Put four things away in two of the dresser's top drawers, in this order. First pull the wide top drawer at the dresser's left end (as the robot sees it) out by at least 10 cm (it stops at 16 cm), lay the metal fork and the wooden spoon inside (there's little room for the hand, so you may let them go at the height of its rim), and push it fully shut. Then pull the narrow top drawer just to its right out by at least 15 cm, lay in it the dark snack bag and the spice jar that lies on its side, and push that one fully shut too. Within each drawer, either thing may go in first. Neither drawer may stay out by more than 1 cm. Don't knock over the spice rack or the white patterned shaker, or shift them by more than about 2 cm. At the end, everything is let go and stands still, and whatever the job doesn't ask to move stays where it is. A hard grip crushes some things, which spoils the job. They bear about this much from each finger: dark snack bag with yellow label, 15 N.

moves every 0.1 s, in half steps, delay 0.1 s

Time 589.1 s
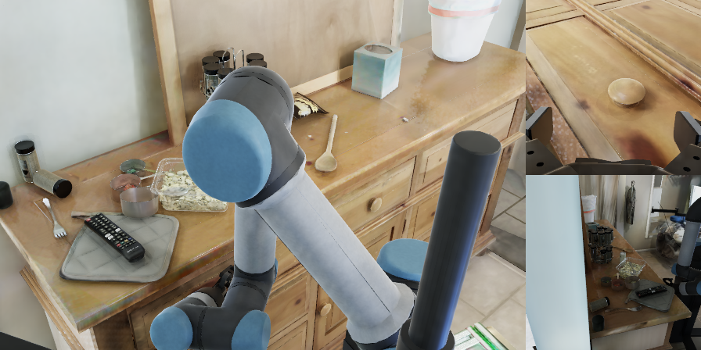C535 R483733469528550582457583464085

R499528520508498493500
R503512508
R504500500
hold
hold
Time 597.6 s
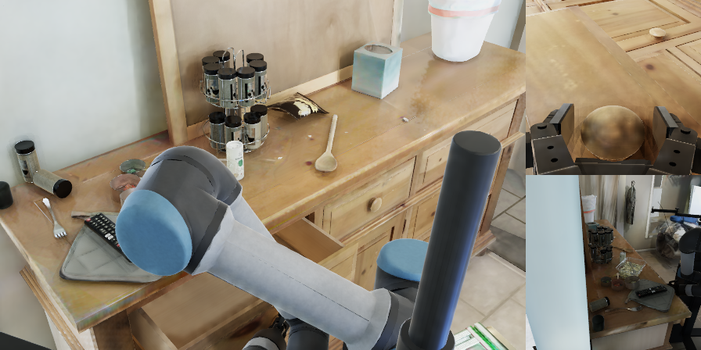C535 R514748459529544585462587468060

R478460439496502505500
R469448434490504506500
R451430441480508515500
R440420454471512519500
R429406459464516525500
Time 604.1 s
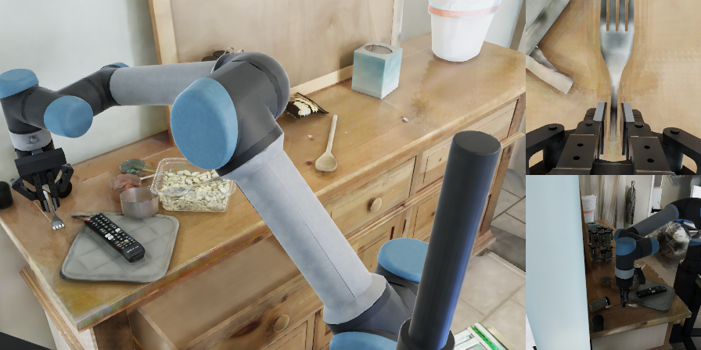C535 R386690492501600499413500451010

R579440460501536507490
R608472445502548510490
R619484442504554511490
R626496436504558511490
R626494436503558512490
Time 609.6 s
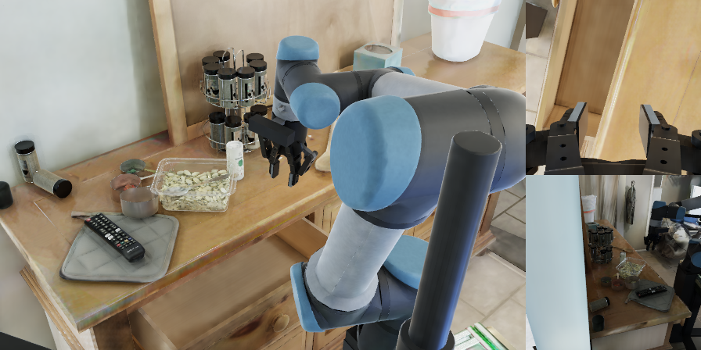C535 R515674498493600505418492557038

R576482623495474491500
R573484626495474493500
R565494629495476496500
R561498631495476496500
R553506634499478497500
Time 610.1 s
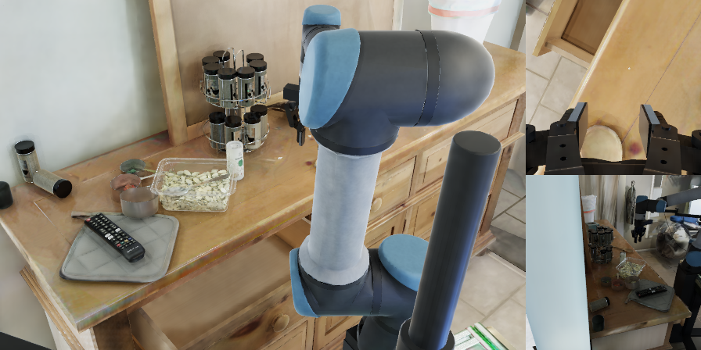C535 R531671527498600500408498539038

R550510637499476497500
R543516632500478500500
R541516628500480500500
R530512599500486500500
R523510573500488500500
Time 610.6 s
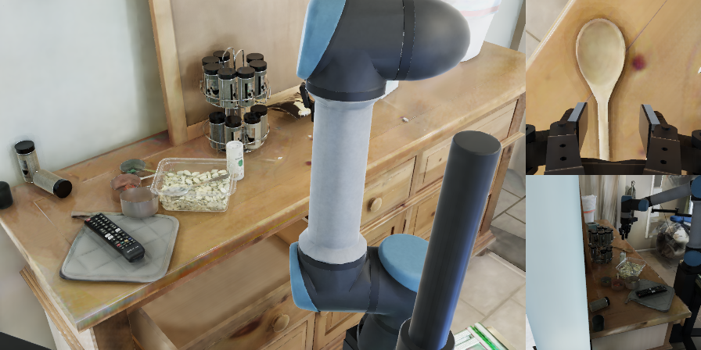C535 R541673556499600500403499522038

R512506535
R508504515
hold
hold
R506522505
R511544510501502498500
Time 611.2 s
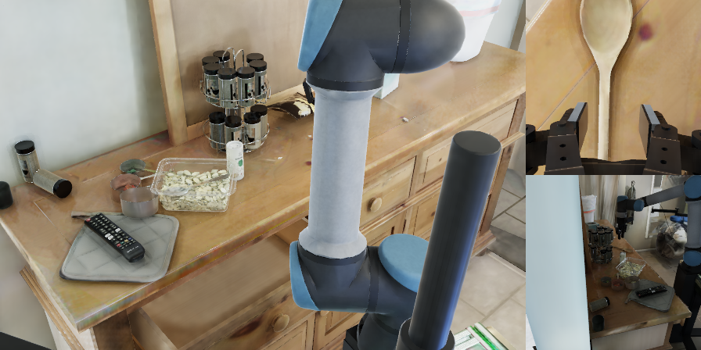C535 R543674563499600500402499518038

R517578515
R521596517
R515596510
R508584502
R502560496
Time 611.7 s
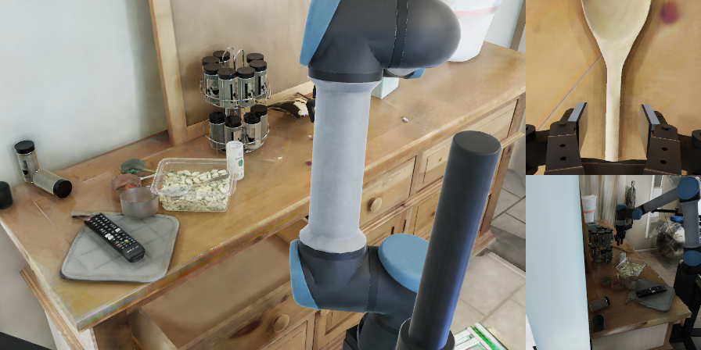C535 R546691566500600501402499519038

R504544497
R501522498
R502512496
R502506496
R502504496
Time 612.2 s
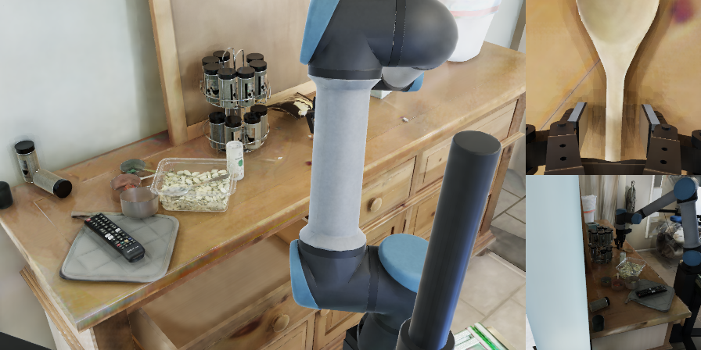C535 R546698566500600501402499519038

R501504498
R501504498
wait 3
R501500498498500499463
R500500500498500499463
R500500500498500499464
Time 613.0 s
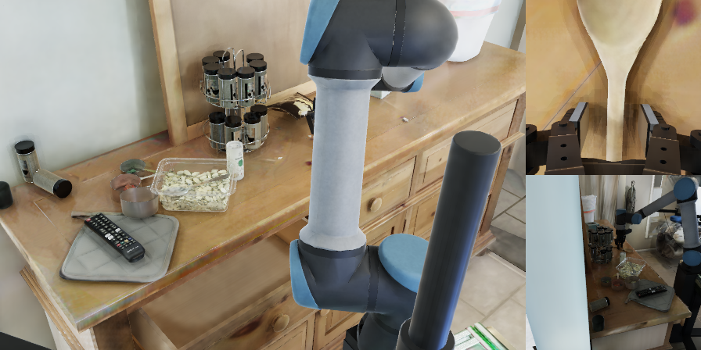C535 R546698566500600500402500519029

R499500502500500500478
R499498502500500500488
R499498502500500500488
R497476501500500500488
R497454501
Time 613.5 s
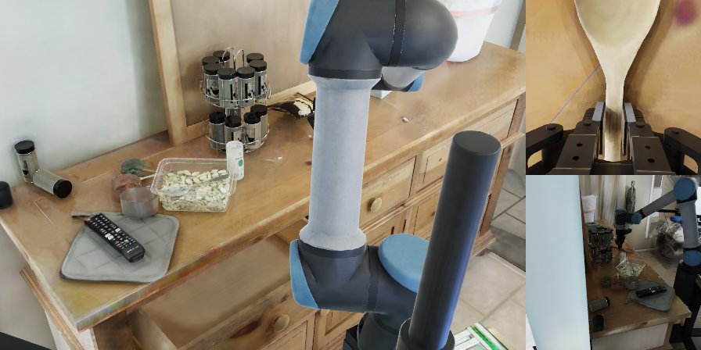C535 R546698566500600499402500519012

R496418489500504500490
R492396479503508499490
R480402444503520499490
R470422415503530499490
R462450384500540500490
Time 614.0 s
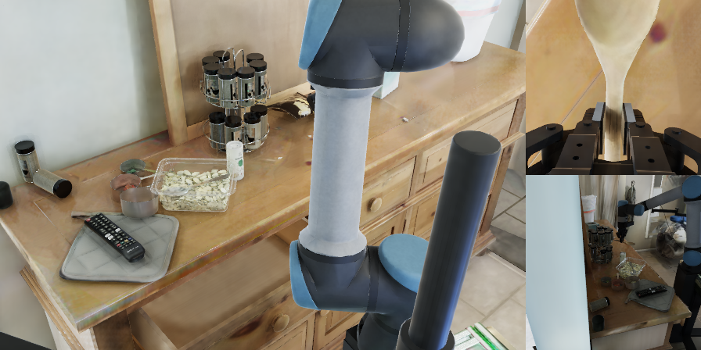C535 R544681559500600499404500527012

R459462374500544500490
R453474367500542500490
R449480365502540501490
R442488366504534502490
R439494369505530504490
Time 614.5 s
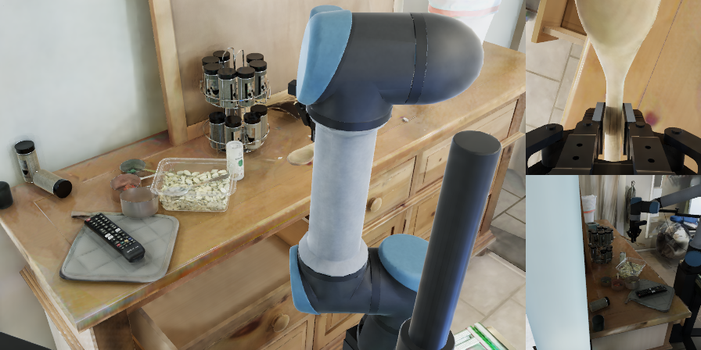C535 R534674531500600500417500556012

R430504373505522507490
R428510377505518507490
R423518379507512508490
R422518381508510506490
R419522381507508508490
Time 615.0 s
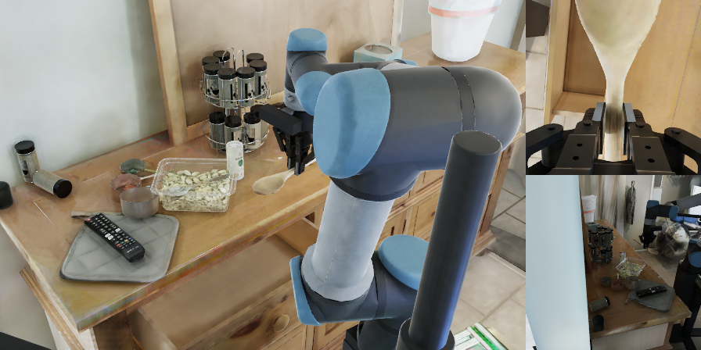C535 R518676502496600504428494569012

R419522381507510508490
R419522381509510509490
R419522381509508509490
R422528385509508509490
R423538388509508509490
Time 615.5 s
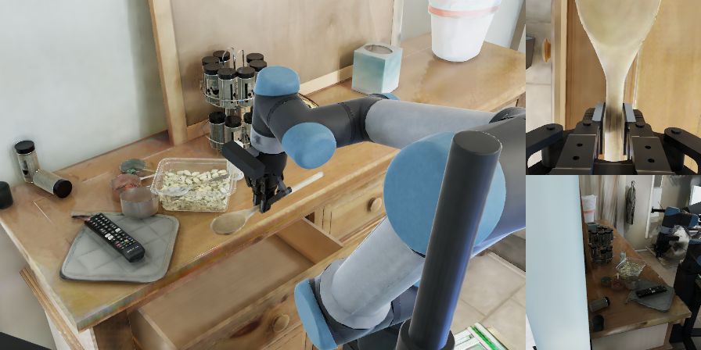C535 R499681476490599511434485573012

R436566407513506511490
R447592426515504514490
R467610453517502515490
R475612468515502514490
R485608486513500511490
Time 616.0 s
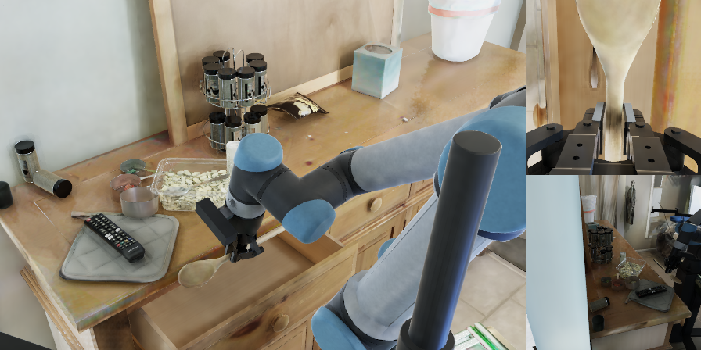C535 R486699458480595523439470573012

R486604493511500510490
R488594501508500506490
R491592505505500504490
R492576507
R495562506502500501490
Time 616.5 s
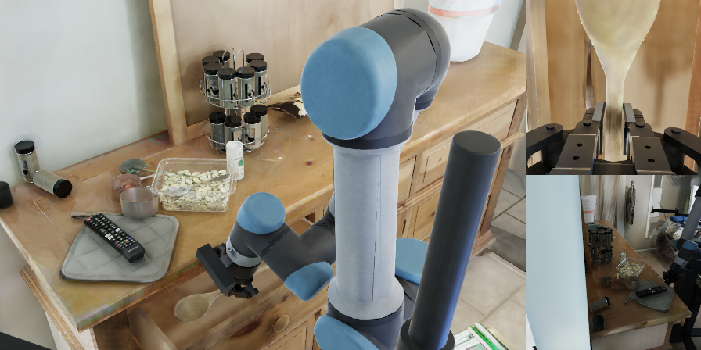C535 R483721458475592530441461571012

R498532504
R499514502
hold
hold
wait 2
R501498498500500500519
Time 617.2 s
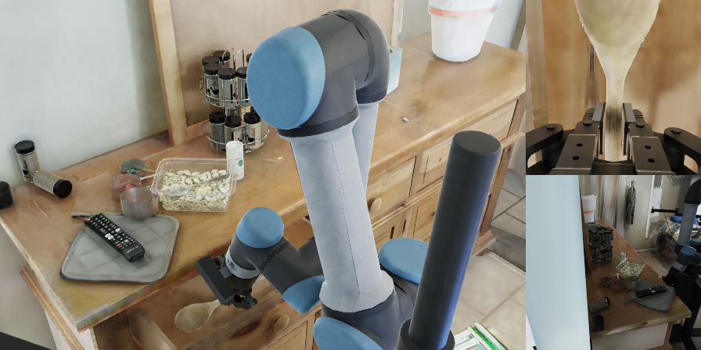C535 R482727459475592530441460571012

R501498498500500500519
R500498500500500500519
R500500500500500500510
R504478495
R506456492
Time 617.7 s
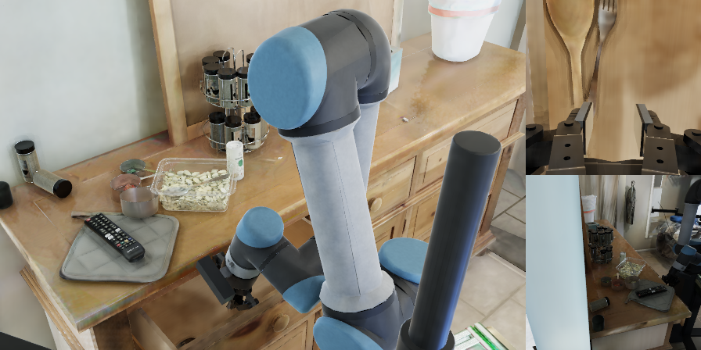C535 R483727459475592530441461571030

R511432486501494498470
R514426480503490495470
R515444474505470480471
R513470468508454470486
R514492462510430456500
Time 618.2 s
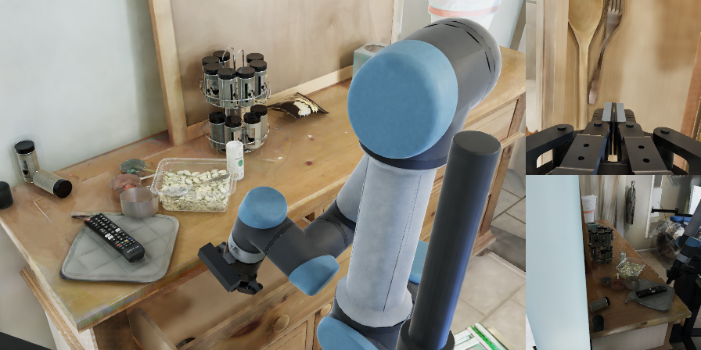C535 R486714454478593529431464563001

R514496458511422450500
R514498456511414445500
R514498458511414445499
R515498459513414446499
R514498458513414446499
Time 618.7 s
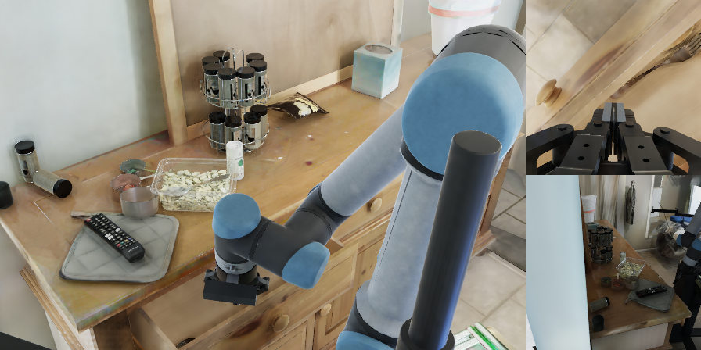C535 R490714445499596530400498504001

R514500456513416444499
R514502458512416443499
R519526474520430445499
R525546490528442451499
R530574512540462459499
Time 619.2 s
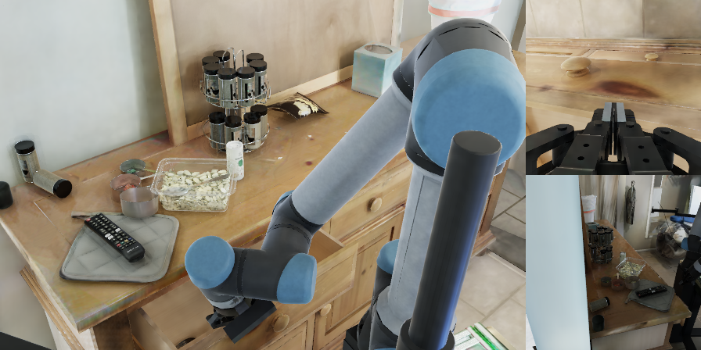C535 R494716437517587546425542449001

R531586524543472465499
R532596531545482471499
R533594529544484472499
R526586530537488478499
R518582533531490482499
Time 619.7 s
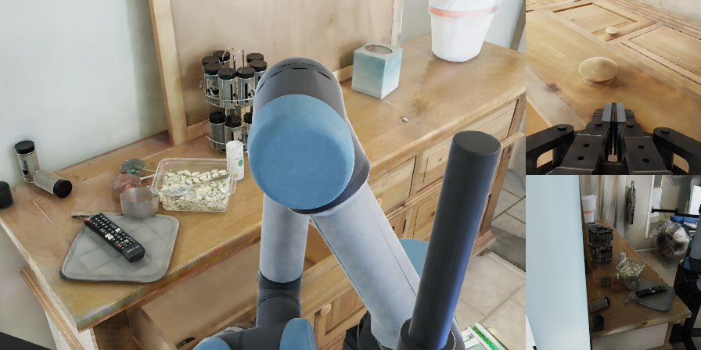C535 R501736442525560576450575457001

R502564532516494490499
R495552529507498495499
R488526525
R485512522
R483500521
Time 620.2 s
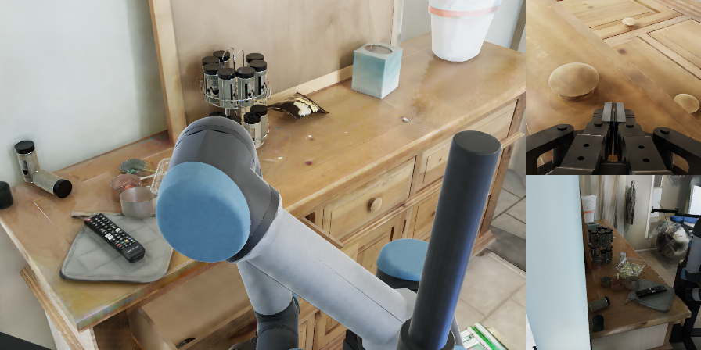C535 R501747449526551582456582463001

R483500521
R482502524
R475502528
R469502536
R463500544
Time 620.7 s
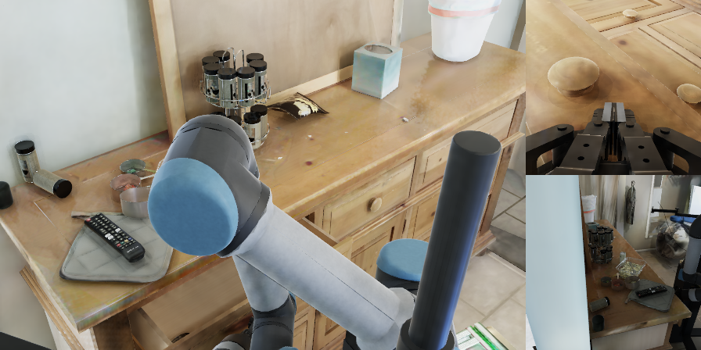C535 R497747454526551582456582463001

R461500548
R461500548
R461502548
R460502547
R461502548
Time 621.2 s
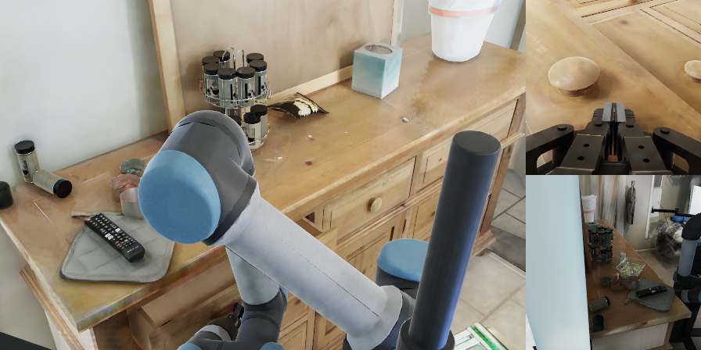C535 R488747464526551582456582463001

R462500546
R461500548
R461500548
R467502542
R472502535
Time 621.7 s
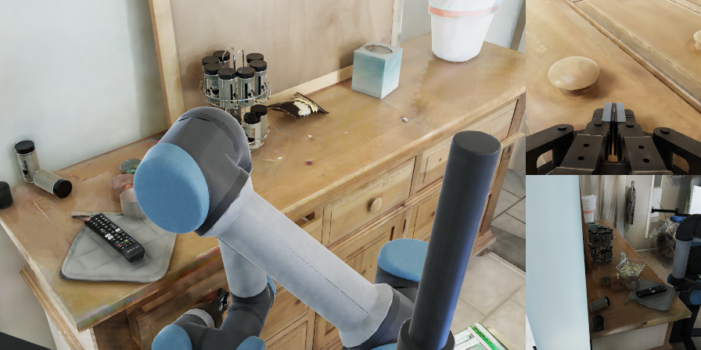C535 R480747474526551582456582463001

R482502524
R486500520
R491500514
R493502510
R495502506
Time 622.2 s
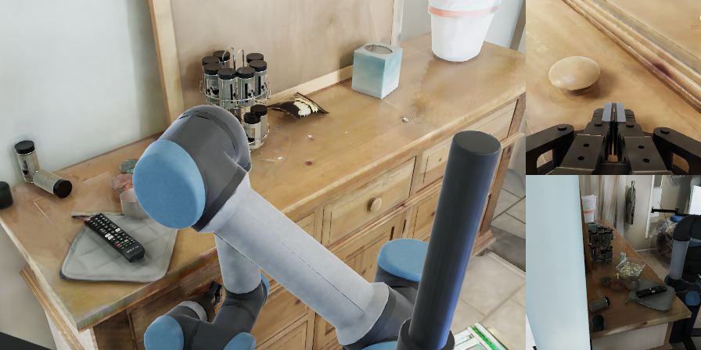C535 R476747478526551582456582463001

R498502504
hold
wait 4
R510492483496502505499
R521484461489504510499
R540456435475508519540
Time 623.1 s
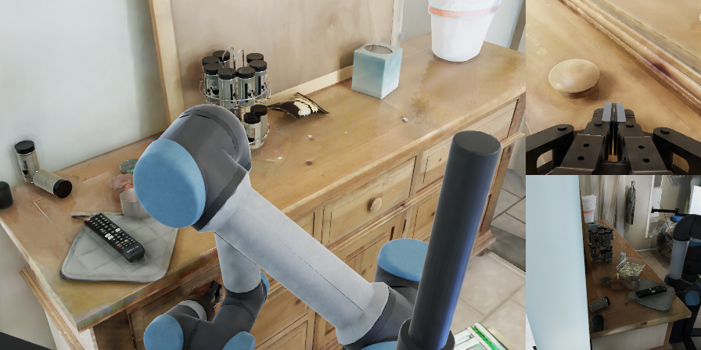C535 R477747477526552581455581462001

R551436422465510523540
R552410438459512525540
R545404462459512525540
R539398488460510523540
R538400494461510521540
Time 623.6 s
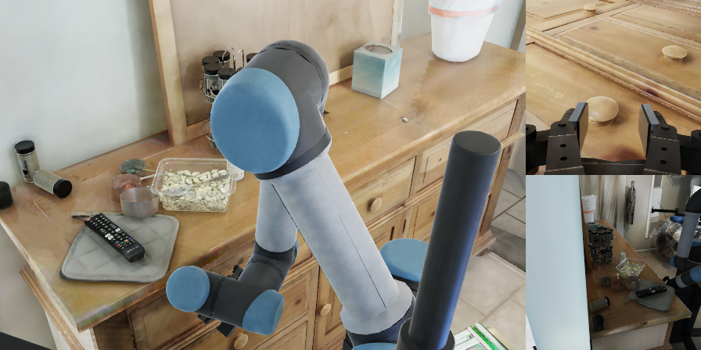C535 R487730465520577561439559447043

R543404507463508522537
R553410514462508524525
R567426532463506522513
R574438544463506522500
R580460556471504519500
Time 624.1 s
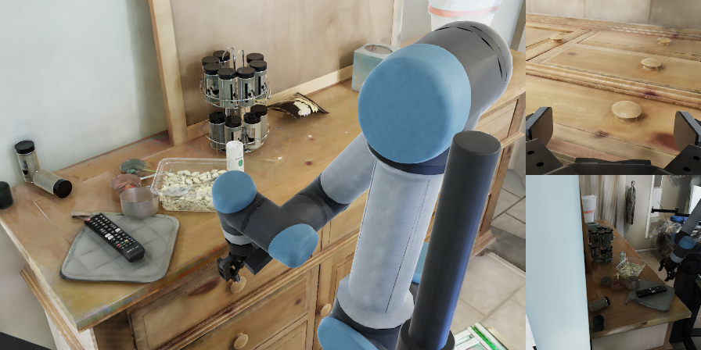C535 R498710469508594534427529438085

R582474561473502518500
R587486568479500516500
R591488575481502517500
R599492581488502516500
R605496586491500514500
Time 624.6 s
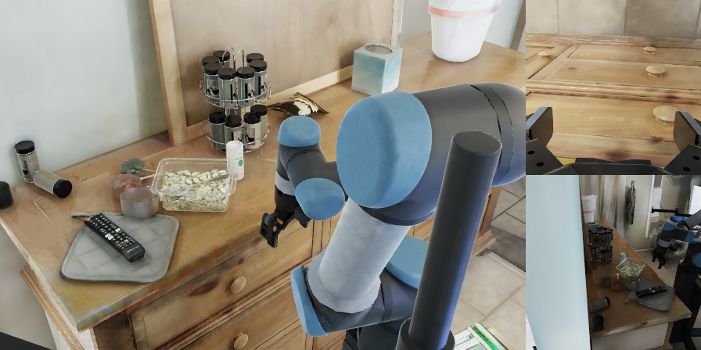C535 R518705485495599515423506436085

R610500590499498511500
R609502592504500511500
R611504593508500511500
R612506594511500510500
R612508594512500508500
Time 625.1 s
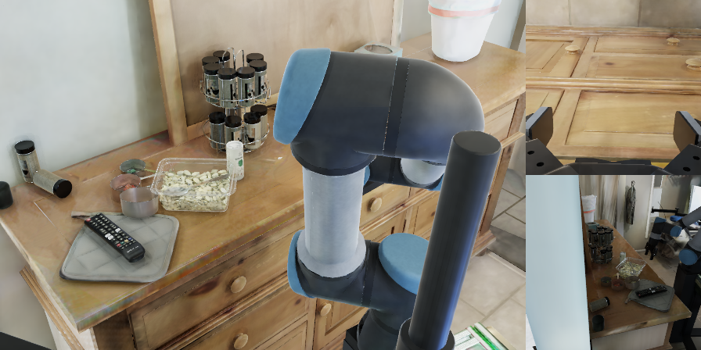C535 R543705506486598516423500436085

R610510595511500510500
R606518598513500511500
R602528598514500511500
R595544599517500515500
R589552601519500516500
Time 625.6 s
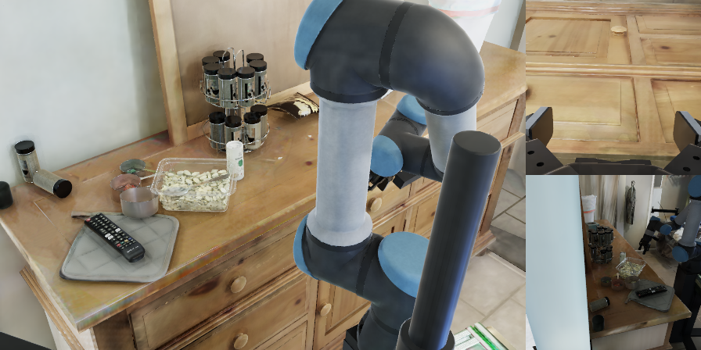C535 R568710528479594526423500436085

R581568599522500519500
R575576598523500518500
R562586592522500519500
R555586589522500519500
R540570566517500515500
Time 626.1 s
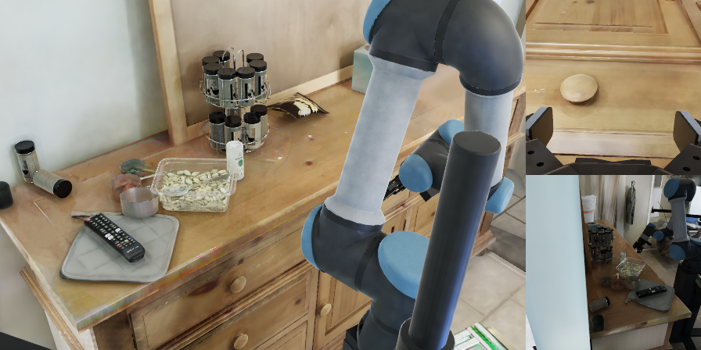C535 R585727550466585541423500436085

R529550550514500511500
R514522522506500505500
R506510512
hold
hold
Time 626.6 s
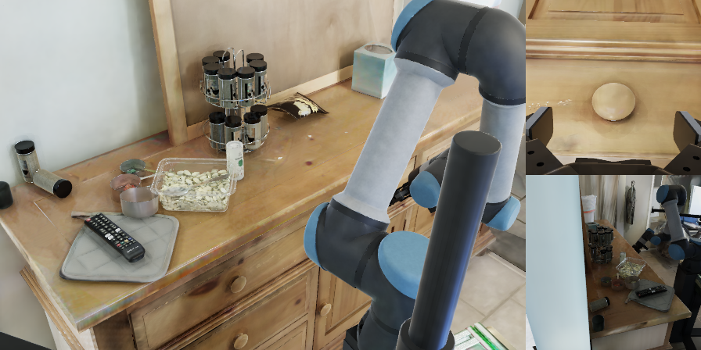C535 R591735558461579547423500436085

hold
hold
R490512511500498500488
R483528521500498500488
R475544530500500500476
R474550532500500500486
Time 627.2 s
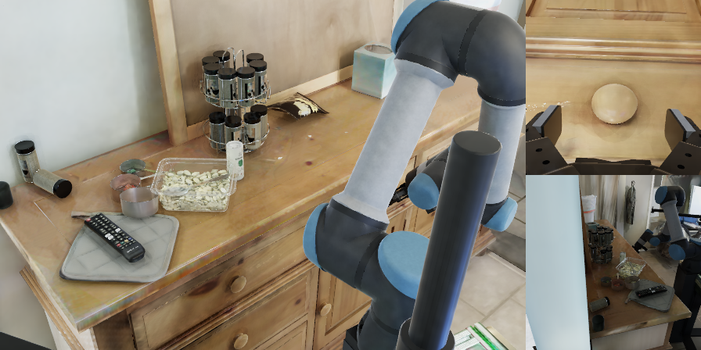C535 R589738560460579547424500436072

R475548530500500500488
R476546526
R482532518
R487524514
R493510505
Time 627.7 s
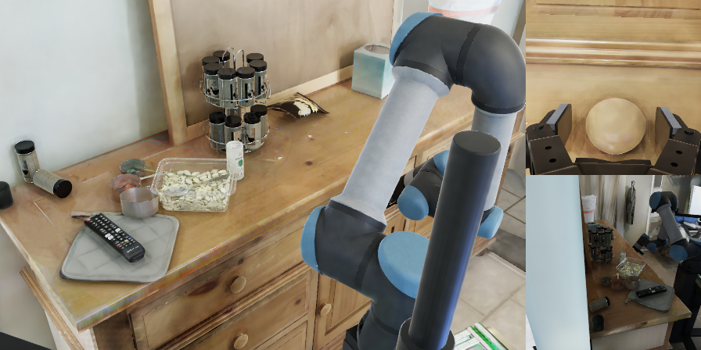C535 R584747566460579547423500436059

R495506502
hold
hold
R496502498500500500489
R495502496500500500489
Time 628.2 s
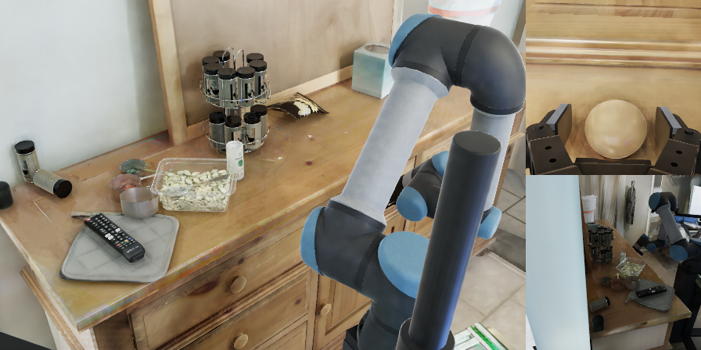C535 R584748567460579547423500436059

R497502496500500500490
hold
R498500499500500500494
R498500499500500500494
R498500499500500500495
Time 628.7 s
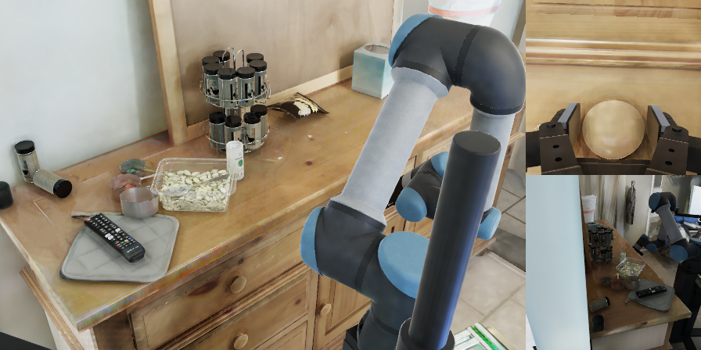C535 R583748567461579547423500436045

R501500498
R500500500
R500500500
R498496499
R505502507
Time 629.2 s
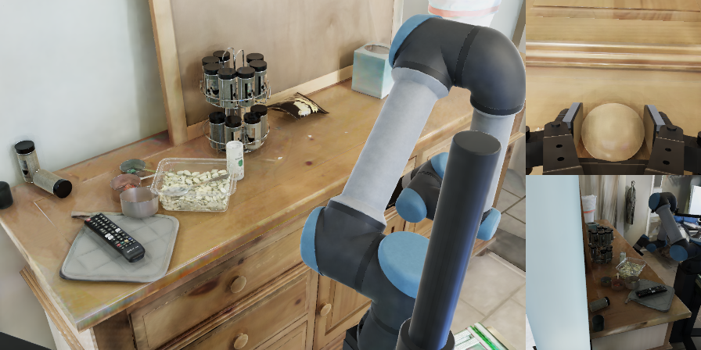C535 R583749566461579547423500436043

R505496504
R503492504
R506492505
R499484497
R499482497
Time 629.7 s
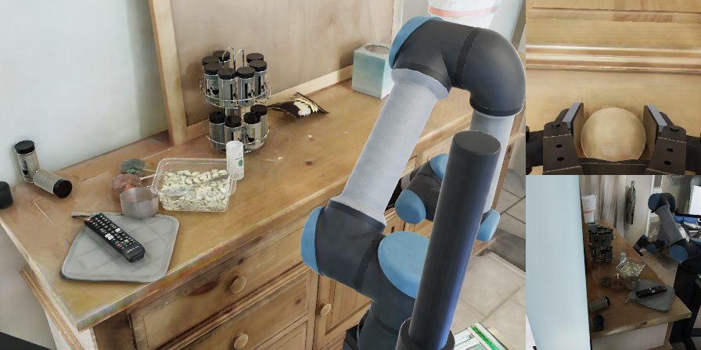C535 R583751567461579547423500436043

R507482503
R506492505
R502480501
R503478504
R503480504
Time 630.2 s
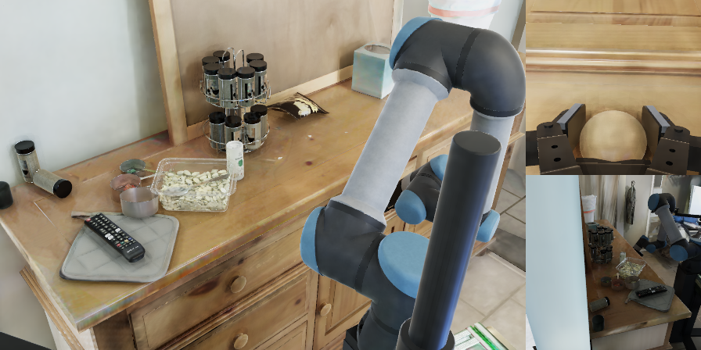C535 R583751566461579546423500436043

R503486504
R502480505
R510484494
R500500500500500500500
R500500500
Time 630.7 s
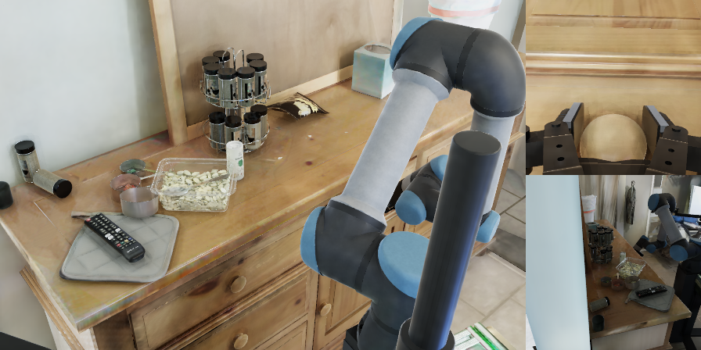C535 R584752566461580546423499436043

R495490506
R497496507
R497496507
hold
hold
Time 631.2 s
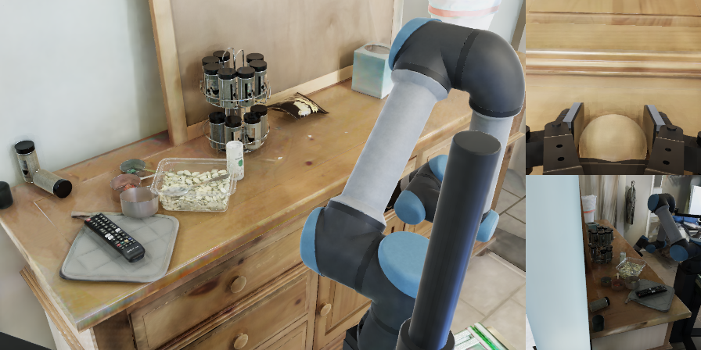C535 R583752567461580546423499436043

R500496500500500500508
R500496500500500500508
R499488502503500499508
R498480504
R498476504
R496480503
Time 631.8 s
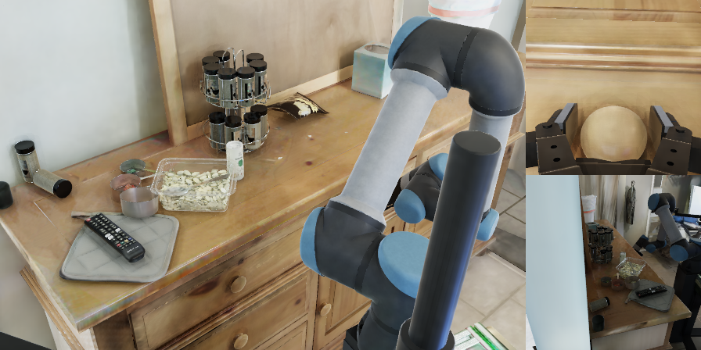C535 R583750567461579547423500436051

R497488501
R497494501
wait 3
R502500496
R503502493
R503502493
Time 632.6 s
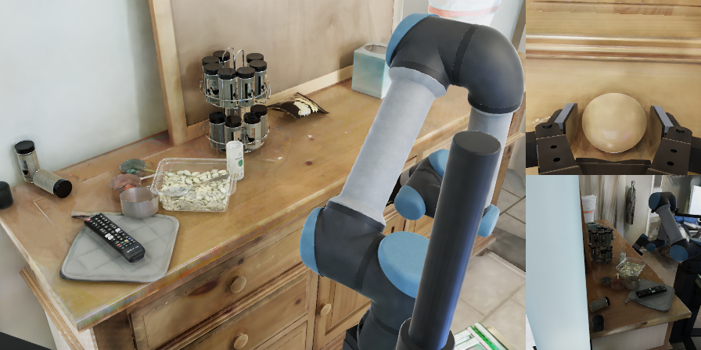C535 R583748567461579547423500436051

R503500495
R501500498
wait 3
R504500500
R504500500
hold
hold
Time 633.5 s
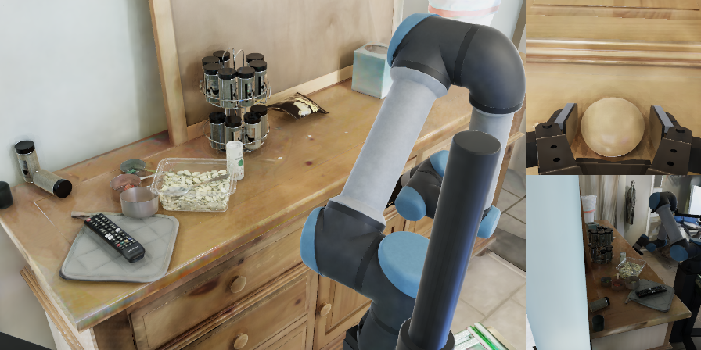C535 R583748567461579547423500436051

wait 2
R502500501502500501491
R501500503502500501491
R500500500502500501492
R497500496
R500500500
R500500500
